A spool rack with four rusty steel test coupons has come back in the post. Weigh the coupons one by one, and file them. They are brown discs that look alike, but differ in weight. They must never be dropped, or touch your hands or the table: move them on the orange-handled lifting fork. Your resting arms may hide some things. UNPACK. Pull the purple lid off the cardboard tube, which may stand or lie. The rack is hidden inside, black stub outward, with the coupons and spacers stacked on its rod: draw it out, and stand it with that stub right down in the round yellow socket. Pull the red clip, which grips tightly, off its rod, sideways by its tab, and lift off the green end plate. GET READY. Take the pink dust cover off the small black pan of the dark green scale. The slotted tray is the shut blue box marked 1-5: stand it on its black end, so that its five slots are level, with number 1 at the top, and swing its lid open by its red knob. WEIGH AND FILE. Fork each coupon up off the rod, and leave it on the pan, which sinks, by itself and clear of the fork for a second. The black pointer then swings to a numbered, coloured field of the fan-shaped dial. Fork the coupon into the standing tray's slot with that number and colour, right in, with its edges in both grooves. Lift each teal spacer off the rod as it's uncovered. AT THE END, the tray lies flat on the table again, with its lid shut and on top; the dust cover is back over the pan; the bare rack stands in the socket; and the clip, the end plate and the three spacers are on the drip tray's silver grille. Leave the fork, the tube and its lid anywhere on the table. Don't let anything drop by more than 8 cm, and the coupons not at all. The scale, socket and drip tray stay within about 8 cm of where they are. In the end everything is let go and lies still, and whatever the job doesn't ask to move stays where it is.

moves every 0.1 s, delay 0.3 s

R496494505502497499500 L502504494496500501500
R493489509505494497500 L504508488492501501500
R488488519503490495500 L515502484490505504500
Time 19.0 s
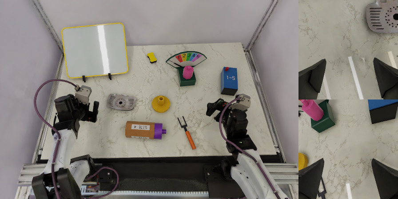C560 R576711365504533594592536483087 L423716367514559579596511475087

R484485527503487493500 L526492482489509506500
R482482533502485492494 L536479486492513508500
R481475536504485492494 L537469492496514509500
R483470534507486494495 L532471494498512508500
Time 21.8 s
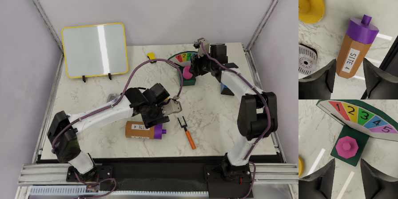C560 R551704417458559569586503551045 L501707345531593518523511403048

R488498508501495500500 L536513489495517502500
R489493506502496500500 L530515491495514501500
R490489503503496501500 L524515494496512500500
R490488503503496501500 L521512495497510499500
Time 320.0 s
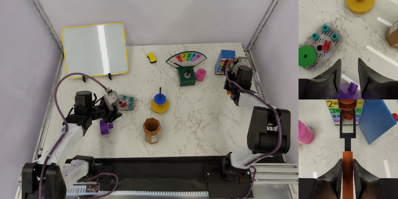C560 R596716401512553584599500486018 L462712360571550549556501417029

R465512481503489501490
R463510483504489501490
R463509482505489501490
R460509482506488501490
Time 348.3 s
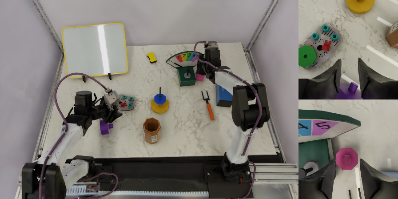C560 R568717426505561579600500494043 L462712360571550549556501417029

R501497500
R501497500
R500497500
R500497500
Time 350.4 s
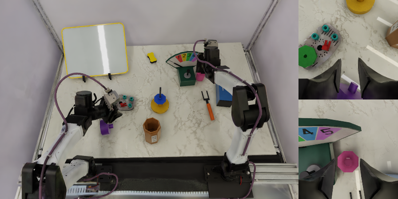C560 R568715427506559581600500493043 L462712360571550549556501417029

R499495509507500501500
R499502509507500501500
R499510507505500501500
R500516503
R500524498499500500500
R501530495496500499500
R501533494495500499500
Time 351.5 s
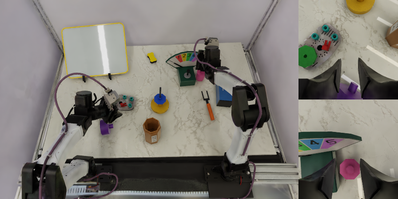C560 R567712431505551586600502493043 L462712360571550549556501417029

R502538490491500499500
R501536491492500499500
R501536491492500499500
R501536491492500498500
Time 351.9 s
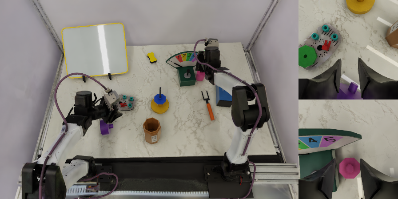C560 R567713430505552585600502493043 L462712360571550549556501417029

R502536491492500498500
R502536491492500498500
R502533492493500499500
R501520495496500499500
R500504499
R500495502
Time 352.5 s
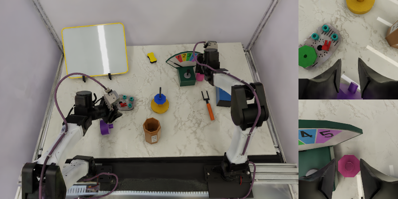C560 R567719429506556583600501493043 L462712360571550549556501417029

R500496502
R500496502
R500496502
R500497501
R500497501
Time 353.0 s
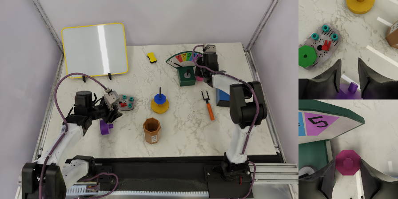C560 R567723427506558581600500492043 L462712360571550549556501417029

R500498500
R500498500
hold
hold
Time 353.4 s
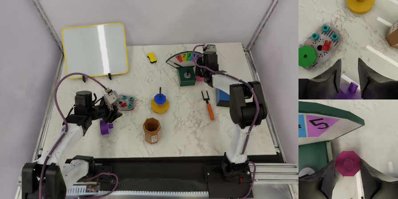C560 R567723428506558581600500492043 L462712360571550549556501417029

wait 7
R500499500500500500460
R500499500500500500460
R500499500500500500470
R500499500500500500486
R500499500500500500485
R500499500500500500485
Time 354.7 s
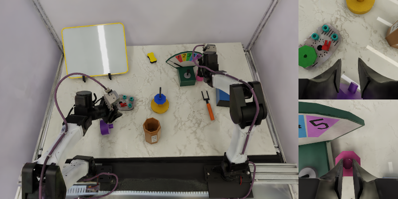C560 R567723428506558582600500492016 L462712360571550549556501417029

R500499496497499500490
R499500493495498499490
R504486495496493500490
R509472498497488500490
R523455499499487501490
R535440503501488501490
R526422504506490501490
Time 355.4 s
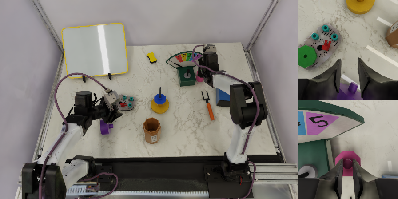C560 R567723426503561579600500496016 L462712360571550549556501417029

R508413504509490501490
R474420500512488501490
R449431497513486502490
R439456495511486502490
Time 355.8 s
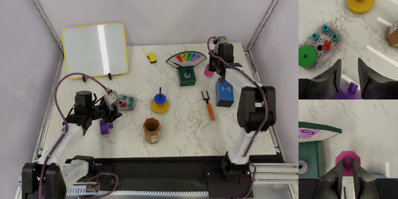C560 R578708427500559581600500500016 L462712360571550549556501417029

R438474495509487502490
R445484497508489502490
R464489500507493502490
R470501497504494501490
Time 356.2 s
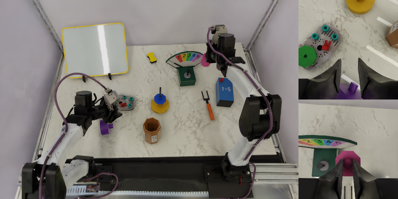C560 R566690426490549586599500512016 L462712360571550549556501417029

R475508496502495501490
R475514494500495501490
R476513494500495501490
R482512499500497501490
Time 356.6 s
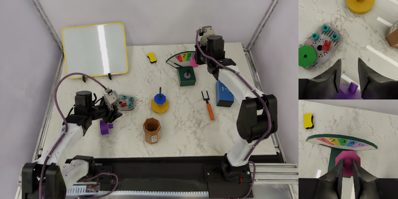C560 R554690424482547586598500521016 L462712360571550549556501417029

R489512503500498501490
R494512505499499501490
R496514506
R496518506497500500490
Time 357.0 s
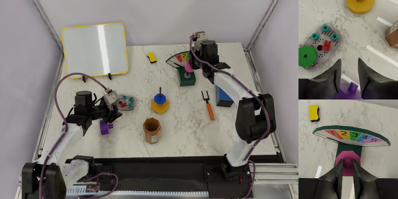C560 R548695422478549584597500525016 L462712360571550549556501417029

R495521506497500500490
R496521505496500500490
R496520505497500500490
R495517505
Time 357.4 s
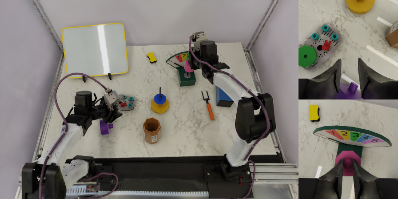C560 R548696422478550584597500525016 L462712360571550549556501417029

R496515504
R495513504
R495511504
R495510504
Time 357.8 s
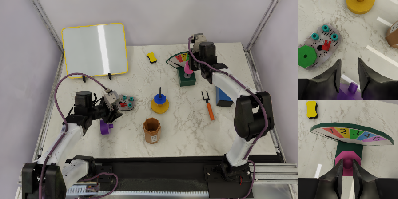C560 R548699422479552583597500525016 L462712360571550549556501417029

R495510504
R495510504
R496510503
R497506502
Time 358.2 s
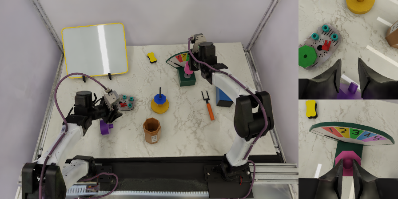C560 R548700422479552583597500525016 L462712360571550549556501417029

R498501501
R499498500
hold
hold
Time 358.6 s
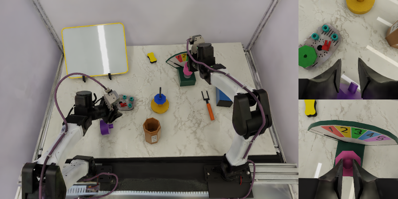C560 R547702423479553582597500525016 L462712360571550549556501417029

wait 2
R500505500498499500490
R500510500497499499490
R500514501496499499490
R500516501496500499490
R500516501496500499490
R500511500497500499490
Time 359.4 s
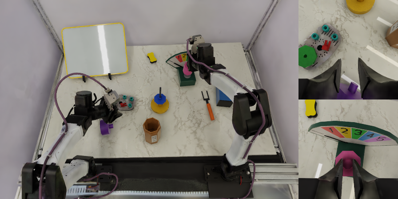C560 R547703423479553582597500525016 L462712360571550549556501417029

R500509500
R500509500497499499490
R500512500497499499490
R500512500497499499490
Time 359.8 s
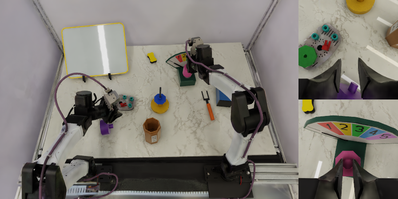C560 R547707424479555581597500525016 L462712360571550549556501417029

R500509500
R501505500
R501503500
R500503500
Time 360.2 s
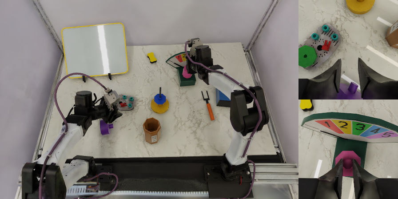C560 R547709424479557580597500525016 L462712360571550549556501417029

R501503500
R500503500
R501502500
hold
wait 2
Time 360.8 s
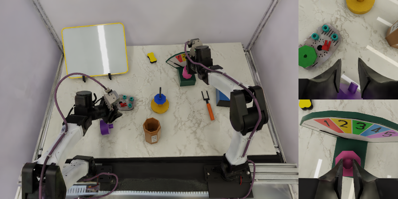C560 R547710424479557579597500525016 L462712360571550549556501417029

R500500500499500500523
R500500500499500500523
R500500500499500500522
hold
R501497501
R501498501
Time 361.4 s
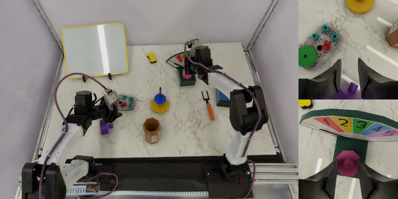C560 R547711423479558579597501525037 L462712360571550549556501417029

R500497502
R501495502
R501493501502500500500
R501489500503500501500
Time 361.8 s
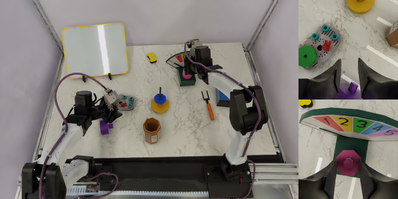C560 R547711423479559578597501525038 L462712360571550549556501417029

R501485498503500501500
R502478496504500501500
R503471494504501501500
R507469480503501501500
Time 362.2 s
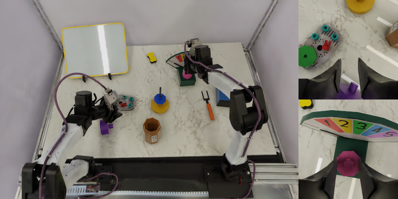C560 R547710423479558578597501525038 L462712360571550549556501417029

R510469468503501500500
R511473463
R512484460
R511494465499501499500
R509501469
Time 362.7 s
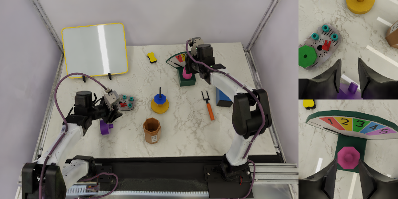C560 R548704419479557579597501526038 L462712360571550549556501417029

R508501473
R507500476
R507499479
R506498481
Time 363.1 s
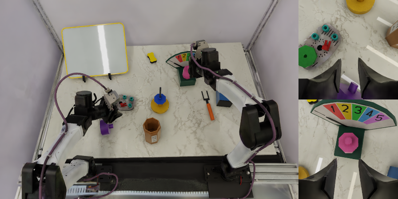C560 R550701410479557579597500526038 L462712360571550549556501417029

R505498483
R505498483
R505498483
R505499484
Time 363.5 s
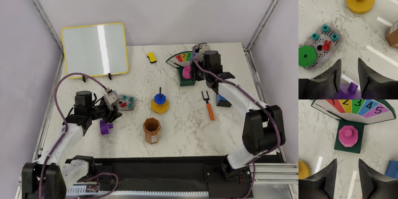C560 R551700407479557579597500526038 L462712360571550549556501417029

R504500487
R503501490
R503503491
R503503491
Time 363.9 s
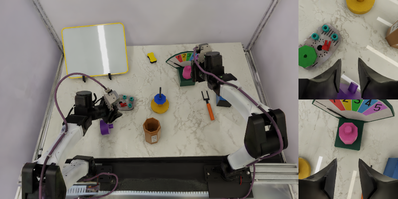C560 R552698404479557580597500526038 L462712360571550549556501417029

R503503491
R502502493
R501499496
hold
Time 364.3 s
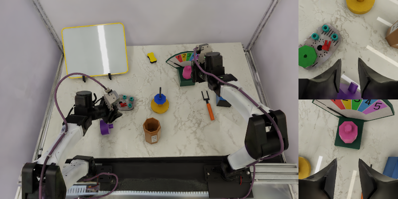C560 R552699403479558579597500526038 L462712360571550549556501417029

hold
hold
hold
hold
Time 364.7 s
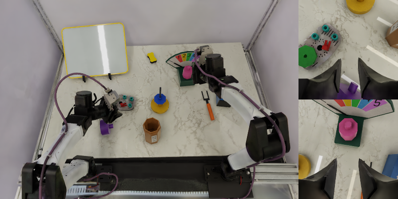C560 R552699402479557579597500525038 L462712360571550549556501417029

hold
hold
hold
hold
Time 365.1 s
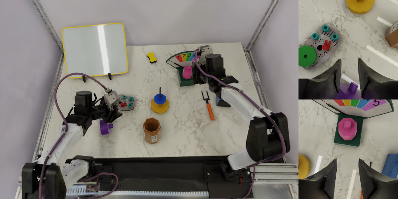C560 R553699402480557579597500525038 L462712360571550549556501417029

hold
hold
hold
hold
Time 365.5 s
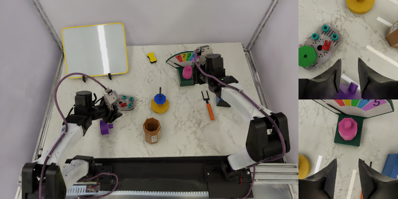C560 R553699402480557579597500525038 L462712360571550549556501417029

hold
hold
hold
hold
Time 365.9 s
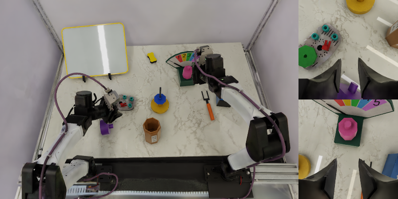C560 R553699402480557579597500525038 L462712360571550549556501417029

done
